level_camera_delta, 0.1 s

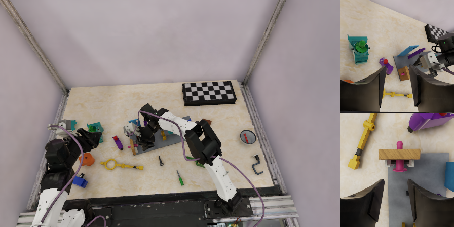R -145 929 441, -63 74 -26, -29 8 95, 49. L -328 749 402, 17 26 95, 88 -47 -2, 49. Camera 983, 0 83 56, 100 0 0

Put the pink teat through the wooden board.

R498470505506498507501 L500500500500500500501
